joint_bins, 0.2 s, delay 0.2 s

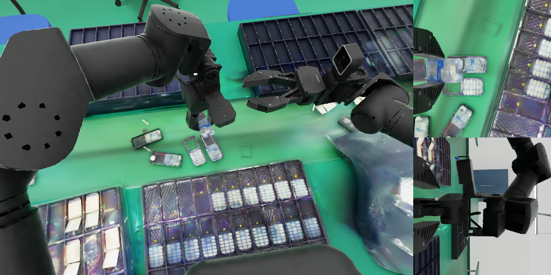R joints -68 -68 87 -95 -81 -21 62, 456 -111 311, 0 100 0, 100 0 -1, 51. L joints 58 176 41 -74 33 -24 -60, 459 3 171, -1 -3 -100, -29 96 -2, 38. Camera 155 36 782, 39 -5 -92, -14 -99 0

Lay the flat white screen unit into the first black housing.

128 128 128 128 128 128 128 123 155 112 145 115 89 149 129 64
